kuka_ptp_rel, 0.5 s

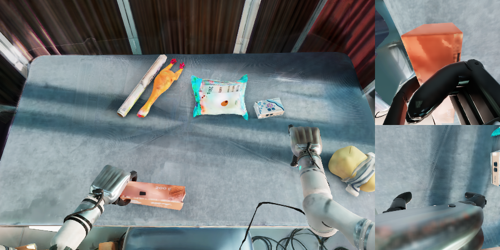R joints 36 -74 30 -98 -10 57 -74, 481 -365 117, 8 -1 -100, 99 -13 8, 100, tips -1 71 137, -7 157 143, -16 79 91, -33 80 77, -49 79 65. L joints -58 -74 7 -121 34 68 38, 364 154 107, -7 -33 -94, 98 -21 0, 48, tips -11 91 126, 3 130 151, 11 78 90, 26 80 78, 42 87 67. Camera 188 -36 863, 47 1 -88, -3 -100 -3

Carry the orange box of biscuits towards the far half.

R: GRIP(104.1)
L: PTP_REL {A1 -0.65, A2 -2.05, A3 -5.22, A4 1.43, A5 -16.63, A6 7.03, A7 0.21}
L: GRIP(0.0)
